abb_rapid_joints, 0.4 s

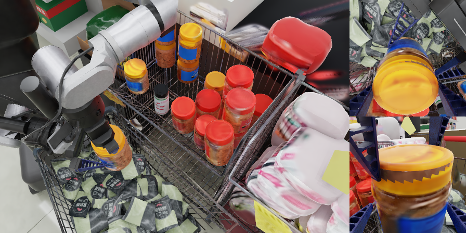R joints -16 -9 63 -77 -26 -13 -104, 281 223 232, 50 87 -3, 86 -50 -6, 103. L joints -66 70 -62 -124 78 89 92, 292 224 298, -2 6 -100, -96 -29 0, 88. Camera 700 262 1001, -50 19 -84, 35 94 1
T_ROB_R: MoveAbsJ [-15.8,-8.6,62.5,-77.3,-26.5,-13.5,-104.2], vmax, fine, tool0;
T_ROB_R: g_MoveTo 103.3;
T_ROB_L: MoveAbsJ [-65.6,70.1,-62.0,-123.5,78.4,88.9,92.5], vmax, fine, tool0;
T_ROB_L: g_MoveTo 87.7;

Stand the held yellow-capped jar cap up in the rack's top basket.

T_ROB_R: MoveAbsJ [-7.8,-22.2,63.9,-90.7,-25.8,-15.3,-104.2], vmax, fine, tool0;
T_ROB_R: g_MoveTo 103.4;
T_ROB_L: MoveAbsJ [-61.1,80.6,-59.6,-122.1,82.6,83.8,94.9], vmax, fine, tool0;
T_ROB_L: g_MoveTo 47.3;
